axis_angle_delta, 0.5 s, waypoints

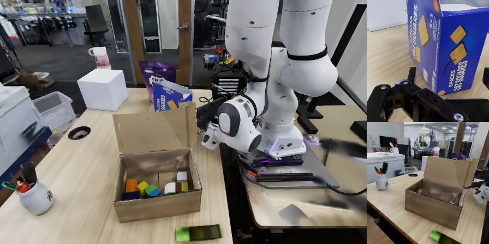R 345 -92 61, 59 -78 -21, -79 -61 0, 87. Camera 370 591 537, 0 -80 -60, -100 0 0

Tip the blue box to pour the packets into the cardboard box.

position: 2.0 -4.1 -0.2; rotation: -0.09 -0.06 0.99 4.0; gripper: 8.7
